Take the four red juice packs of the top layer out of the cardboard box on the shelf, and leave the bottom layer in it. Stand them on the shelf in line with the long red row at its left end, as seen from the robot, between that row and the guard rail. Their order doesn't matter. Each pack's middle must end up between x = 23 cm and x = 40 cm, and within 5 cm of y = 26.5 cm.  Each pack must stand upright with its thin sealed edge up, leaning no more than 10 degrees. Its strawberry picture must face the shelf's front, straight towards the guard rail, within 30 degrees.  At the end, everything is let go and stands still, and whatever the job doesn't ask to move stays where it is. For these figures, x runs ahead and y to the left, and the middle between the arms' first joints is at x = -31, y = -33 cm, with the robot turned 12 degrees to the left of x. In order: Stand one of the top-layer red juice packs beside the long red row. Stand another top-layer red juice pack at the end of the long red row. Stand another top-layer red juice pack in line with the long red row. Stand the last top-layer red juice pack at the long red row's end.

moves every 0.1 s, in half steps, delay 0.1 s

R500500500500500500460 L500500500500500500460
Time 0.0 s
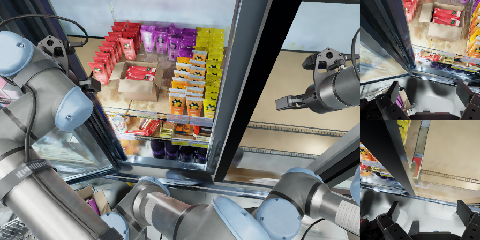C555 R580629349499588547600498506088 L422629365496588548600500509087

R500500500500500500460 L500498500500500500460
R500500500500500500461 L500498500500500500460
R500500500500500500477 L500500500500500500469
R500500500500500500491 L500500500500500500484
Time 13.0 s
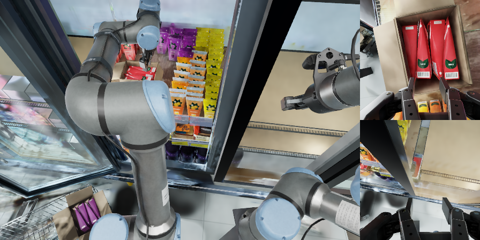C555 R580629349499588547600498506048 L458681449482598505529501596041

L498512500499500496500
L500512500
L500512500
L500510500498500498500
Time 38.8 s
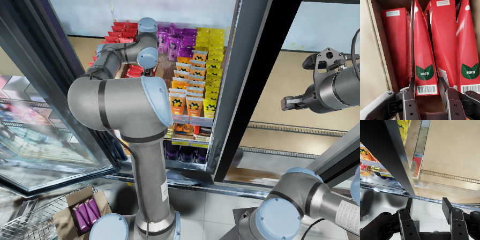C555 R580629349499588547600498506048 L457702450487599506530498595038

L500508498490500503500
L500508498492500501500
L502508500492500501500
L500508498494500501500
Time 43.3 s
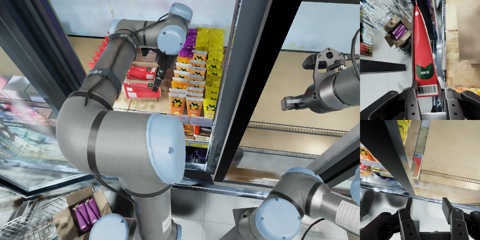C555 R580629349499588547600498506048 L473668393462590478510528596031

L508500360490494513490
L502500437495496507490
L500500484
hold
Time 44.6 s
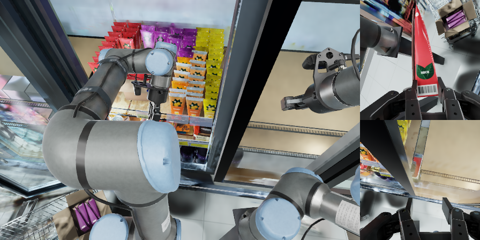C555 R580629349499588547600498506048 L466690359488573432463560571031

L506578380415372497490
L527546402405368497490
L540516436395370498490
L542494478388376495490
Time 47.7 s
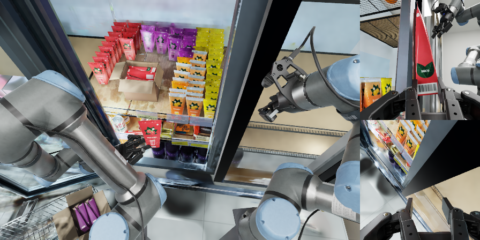C555 R563634353488587548571474565048 L467694357590460515515497401031

R488504502496496499500
R454516502490484499500
R406530506482468500500
R364544508476454503500
R340558511473444506500
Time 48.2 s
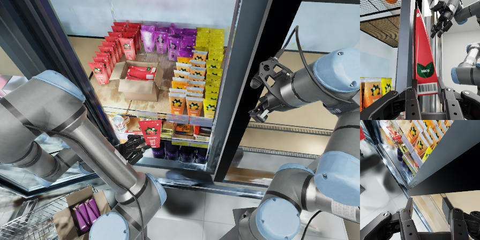C555 R550638354480590538559480578048 L467694357590460515515497401031

R334564514473438512500
R343566517476438515500
R363558516480446519500
R393548514486456516500
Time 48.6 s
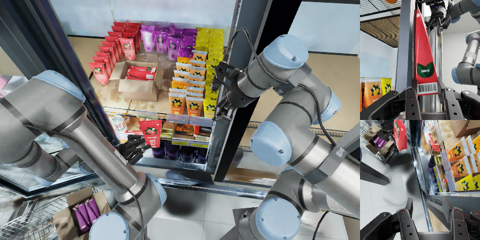C555 R521649357463592513526498596048 L467694357590460515515497401030

R433530509492472513500
R471516506497488506500
R492504501
hold
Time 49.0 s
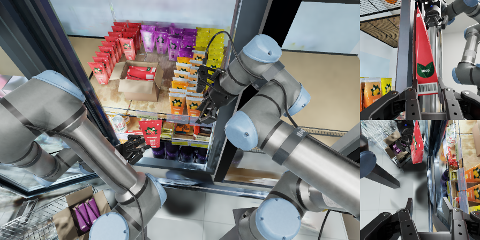C555 R513653358456590505515502599048 L467694357590460515515497401030

hold
hold
L500488500503494496490
L498466500510486485490
L496458501512482480490
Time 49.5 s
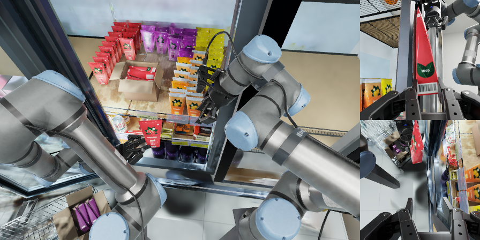C555 R513653358456590505515502599048 L467693357589458516516497401030

L496472501508488487490
L498492500
hold
hold
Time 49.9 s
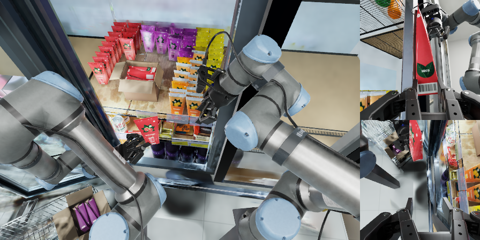C555 R513653358456590505515502599048 L466688357585451520523500403030

hold
R478502503500496502500
R421508513497486510500
R349518518493474523500
R298530517490464532500
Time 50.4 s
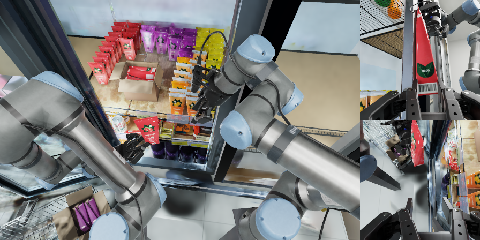C555 R501654360451587500508504600048 L466688357585451520523500403030

R291540506490462534500
R318542496492466529500
R378534490492476519500
R445518493497488508500
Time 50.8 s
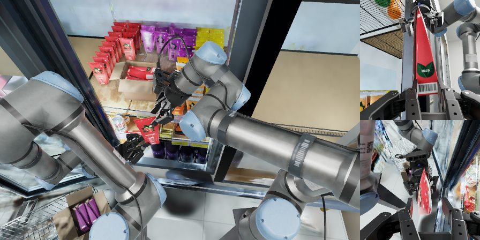C555 R468661360437576484485509599048 L466688357585451520523500403030

R486504498
hold
hold
hold
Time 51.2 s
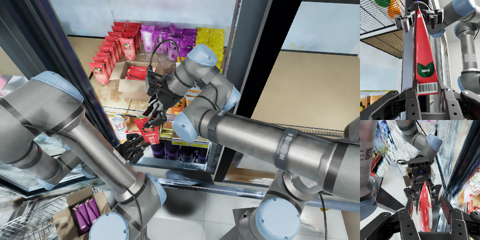C555 R466662360437576483484509598048 L466688357585451520523500403030

R500502500500500500460
R500500500500500500460
R500500500500500500460
R502502500498500500468
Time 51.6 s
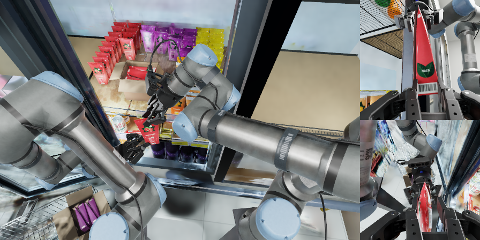C555 R466661360437576483484509598018 L466688357585451520523500403030

R500500500500500500482
R500500500500500500489
R500500500500500500489
R500500500500500500489
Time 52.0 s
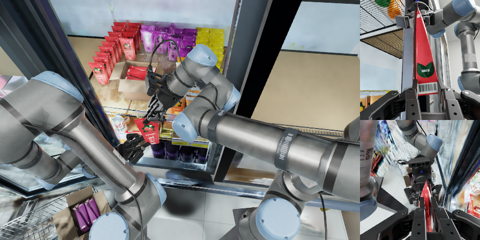C555 R466662360437576483484509598011 L466688357585451520523500403030

hold
L500498500500500500540
L500498500500500500540
L500498500500500500540
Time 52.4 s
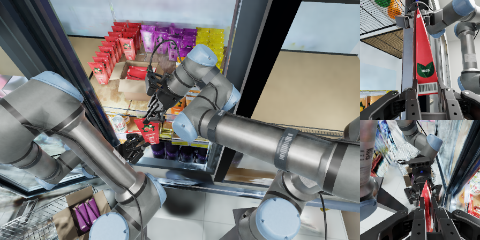C555 R466662360437576483484509598011 L466688357585451520523500403034

L500500500498500500540
L500500500500500500537
L500500500500500500525
L500500500500500500512
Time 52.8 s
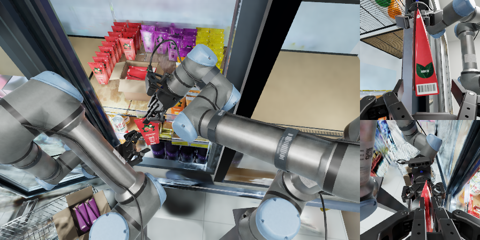C555 R466662360437576483484509598011 L466688357585451520523501403087

hold
hold
hold
R500456500
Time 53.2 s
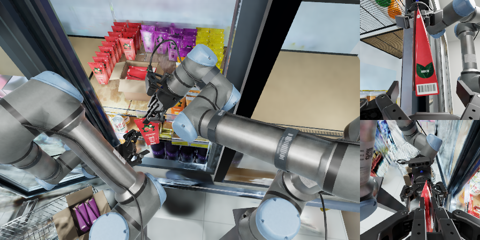C555 R466662360437576483484509598011 L466688357585451520523500403087

R500410500
R500416502
R500462500
hold
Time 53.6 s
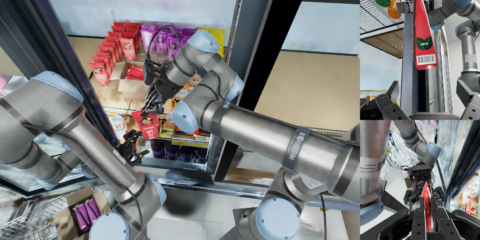C555 R466650360437576482484509598011 L466688357585451520523500403087

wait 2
R488494516502504502490
R453480557506512503490
R403460618511526509490
R356442673516538516490
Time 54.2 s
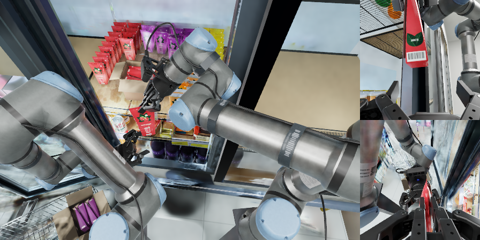C555 R459647369434575489490506599011 L466688357585451520523500403087

R324432711519550524490
R309428731520556532490
R309432733517560538490
R324442721512558545490
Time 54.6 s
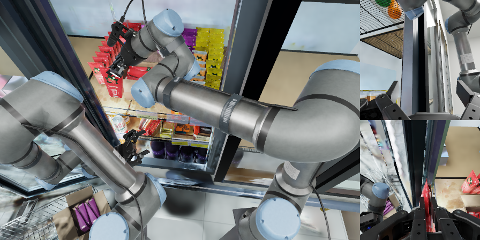C555 R430636403425564517519496598011 L466688357585451520523500403087

R346452694508554547490
R380464659506546546490
R415478616503534538490
R451490571501522526490
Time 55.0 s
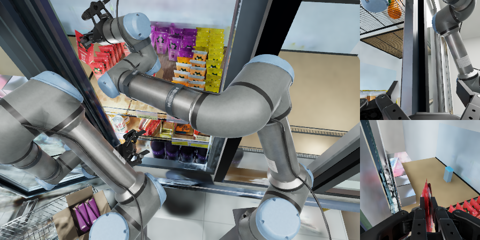C555 R403627439420537548552502585011 L466688357585451520523500403087

R478496531500510512490
R493500507
hold
hold
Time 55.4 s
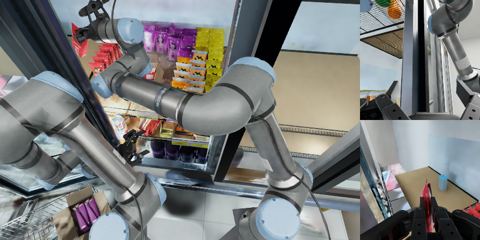C555 R400627443421533551555505583011 L466688357585451520523500403087

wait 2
R496502503500498498490
R487510506499496494490
R471520512498492488490
R460532517497490480490
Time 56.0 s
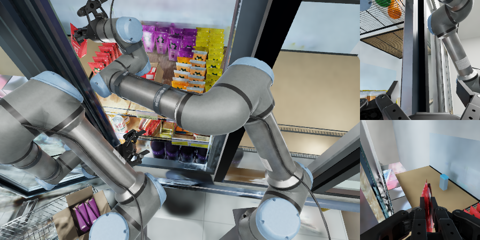C555 R397628444421536549554504584011 L466688357585451520523500403087

R452542518495484474490
R450550517494482473490
R450556515492480471490
R455560510492478471490
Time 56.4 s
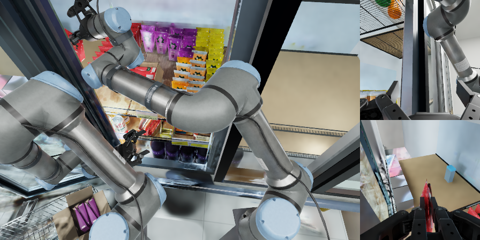C555 R388637446423550540545498589011 L466688357585451520523500403087

R462560505490476469490
R471558498488476473490
R479552493489480475490
R487548490489482479490
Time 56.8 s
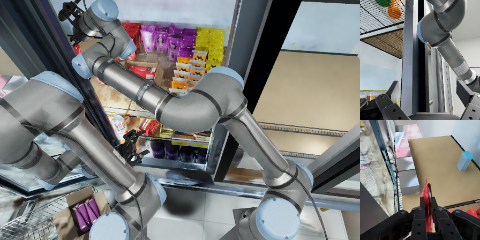C555 R382647446429565525531498595011 L466688357585451520523500403087

R493542491491484481490
R497532490492486487490
R501520496495492493490
R502510498
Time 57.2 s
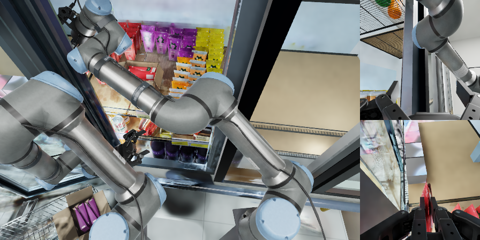C555 R381652444433573516523500597011 L466688357585451520523500403087

R502504502
hold
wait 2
R502554528
R503672584504502499490
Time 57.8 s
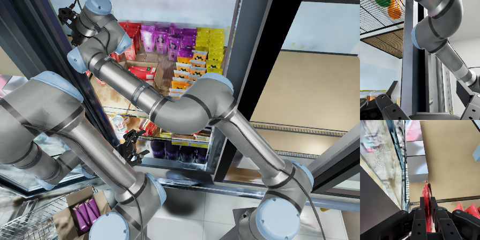C555 R381654444433573515522500597011 L466688357585451520523500403087

R517782631506502497490
R517714597
R520650562
R507552521
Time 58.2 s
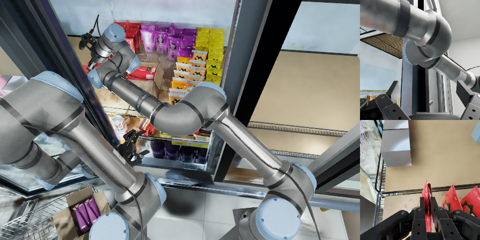C555 R383692462434573517523498597011 L466688357585451520523500403087

R506542517
hold
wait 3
R500498502
R500500502500502500490
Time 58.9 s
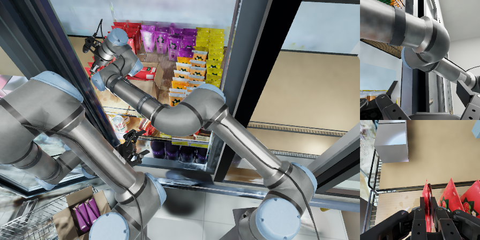C555 R384697464434573517523498597011 L466688357585451520523500403087

R501504504
R503508506
R501502504
R501504506
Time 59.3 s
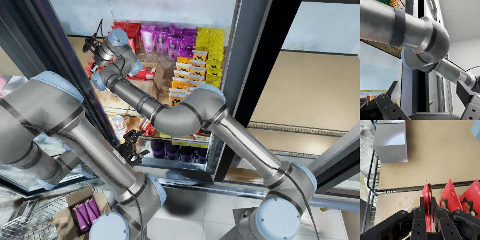C555 R384697465434573518524498597011 L466688357585451520523500403087

R501506506
R501506506500502502490
R502504502
R502504502
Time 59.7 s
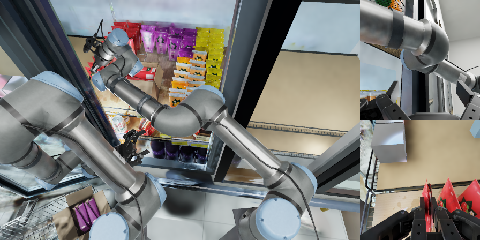C555 R384699465434573518525498597011 L466688357585451520523500403087

R500498502
R500500502
R500504502
R500508500
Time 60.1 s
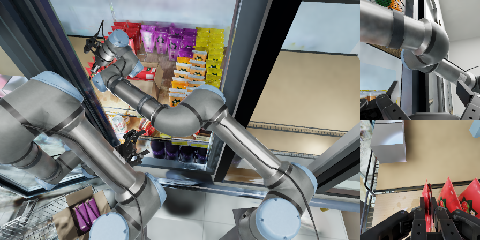C555 R384699465434573519525498597011 L466688357585451520523500403087

R500508500
R502510500
R500506500
R500508500
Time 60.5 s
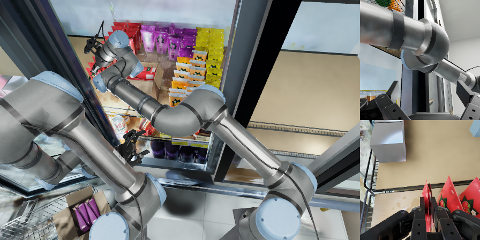C555 R384700465434573519525498597011 L466688357585451520523500403087

R500500500
hold
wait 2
R500500500500500500515
R500498500500500500515
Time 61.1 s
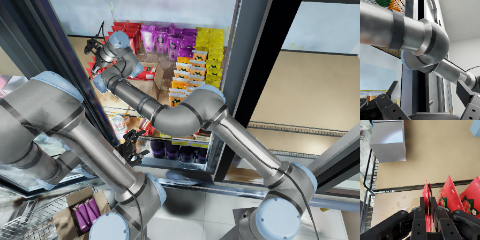C555 R384700465434573519525498597011 L466688357585451520523500403087

R500498500500500500515
R500498500500500500507
R508460499
R516422498
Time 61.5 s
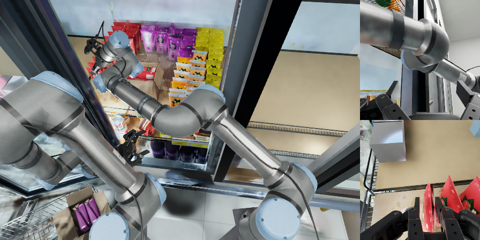C555 R384699465434573519525498597026 L466688357585451520523500403087

R516410470500500500522
R508432442498498500522
R501448417498498500521
R499442415498498502509
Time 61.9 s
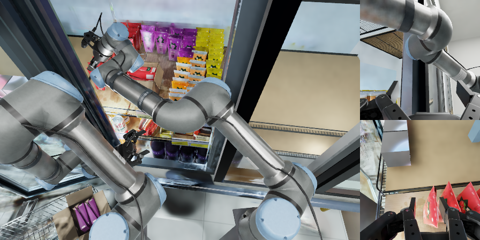C555 R386687459434573518524498597044 L466688357585451520523500403087

R501448417496498503500
R501446419
R499464446
R499482474
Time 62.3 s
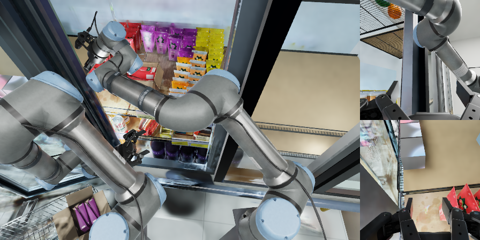C555 R386677443433573516523500597048 L466688357585451520523500403087

hold
hold
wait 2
R510496499499504496500
R535478493501514490500
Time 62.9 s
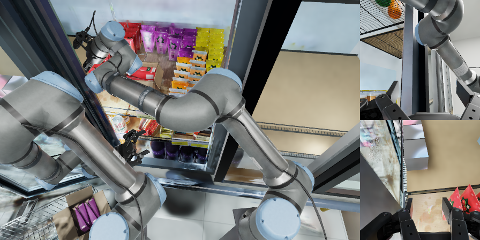C555 R387676443433573516524500597048 L466688357585451520523500403087

R577454486504528483500
R618430476507538477500
R651424470509546475500
R671422463510548472500
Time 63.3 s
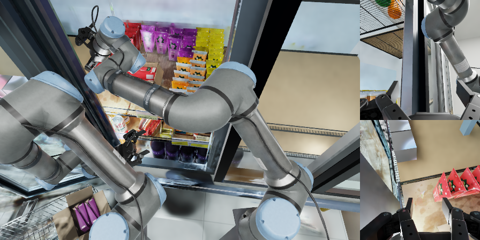C555 R405667440448580531543493590048 L466688357585451520523500403087

R672428459513546476500
R650442462514536482500
R602464474509522489500
R547482488505510495500
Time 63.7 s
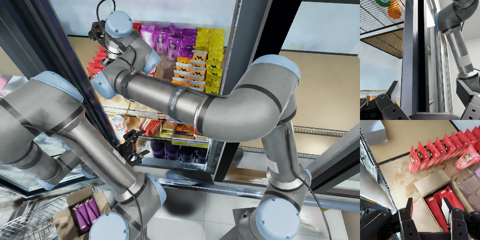C555 R430657434467582546561481577048 L466688357585451520523500403087

R512494496
hold
hold
hold
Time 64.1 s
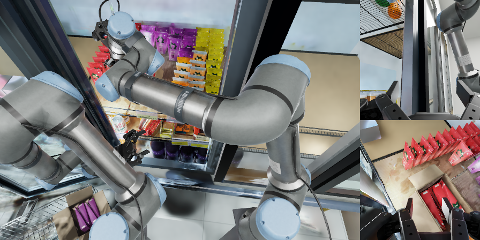C555 R433656433469582549562479575048 L466688357585451520523500403087

R509492495498502502500
R536472479493510511500
R575446456485520522500
R616424432478530533500
R641414411471536540500
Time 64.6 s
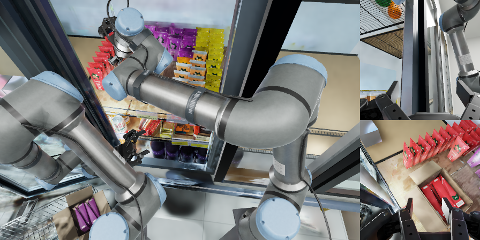C555 R444648426465582546572492569048 L466688357585451520523500403087

R659420392468540545500
R665430379466542545500
R662448371466542545500
R646462372465538541500
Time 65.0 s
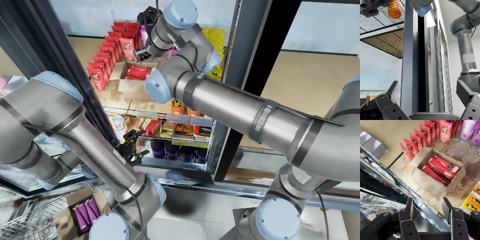C555 R473635405453579539584526547048 L466688357585451520523500403087

R624478385469532536500
R595490409475524527500
R561500441484516516500
R527500474493508507500
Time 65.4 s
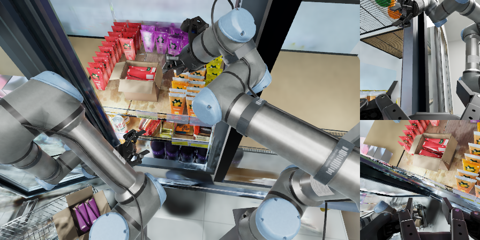C555 R491632389445576535584547528048 L466688357585451520523500403087

R507502493
hold
hold
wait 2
L500500500500500500460
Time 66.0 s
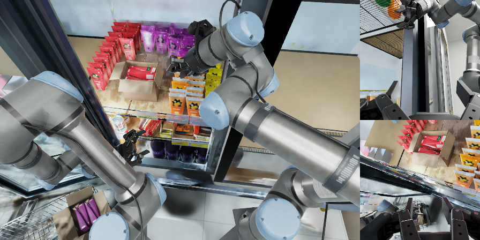C555 R493632387445576535583549525048 L466688357585451520523500403087

L500498500500500500460
L500498500500500500460
L500498500500500500469
L500500500500500500484
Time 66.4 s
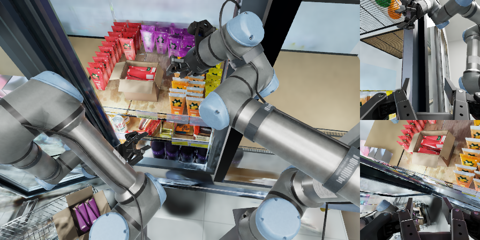C555 R493632387445576535583549525048 L466688357585451520523500403046

L500500500500500500494
hold
hold
L505500493509504505500
L521502475528516516500
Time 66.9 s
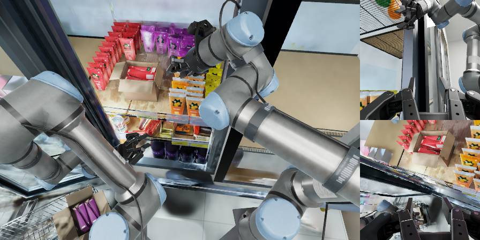C555 R493632387445576535583549525048 L466688357585451520523500403040

L540508448561536532500
L547518425591558544500
L537528416615580549500
L513534430629596547500
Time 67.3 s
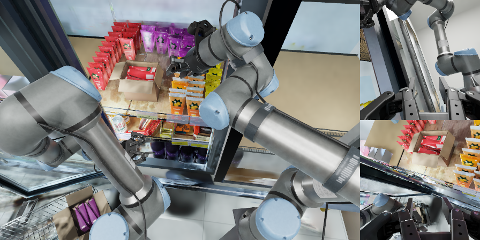C555 R493632387445576535583549525048 L473690347593469481494541409040

L487530461637612544500
L464512505637620540500
L458482550630622535500
L467448583615614531500
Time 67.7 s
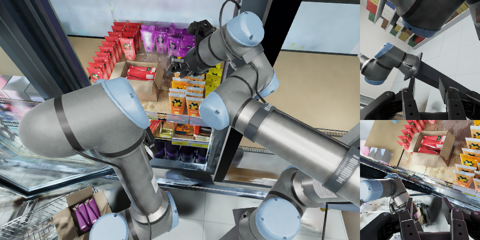C555 R493632387445576535583549525048 L469694343548545425436577506040

L482422595594598528500
L495414583574574522500
L501434556544546514500
L501468526521522505500
